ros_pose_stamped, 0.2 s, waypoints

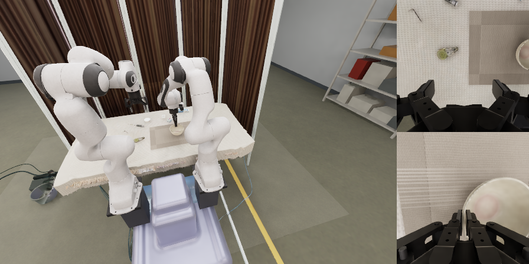R 502 -123 59, -19 -1 -98, -98 0 19, 5. L 430 128 282, 0 0 -100, 1 -100 0, 85. Camera -645 -38 874, 76 -19 -62, -25 -97 -1
right_pose: {position: {x: 0.5015, y: -0.1232, z: 0.0587}, orientation: {x: 0.704, y: -0.704, z: -0.062, w: 0.071}}
right_gripper: {position: 0.0053}
left_pose: {position: {x: 0.4295, y: 0.1284, z: 0.2824}, orientation: {x: 1.000, y: 0.003, z: -0.001, w: 0.001}}
left_gripper: {position: 0.0848}

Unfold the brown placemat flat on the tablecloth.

right_pose: {position: {x: 0.5020, y: -0.1202, z: 0.0617}, orientation: {x: 0.706, y: -0.702, z: -0.070, w: 0.069}}
right_gripper: {position: 0.0000}
left_pose: {position: {x: 0.4295, y: 0.1286, z: 0.2817}, orientation: {x: 1.000, y: 0.004, z: -0.001, w: 0.000}}
left_gripper: {position: 0.0846}
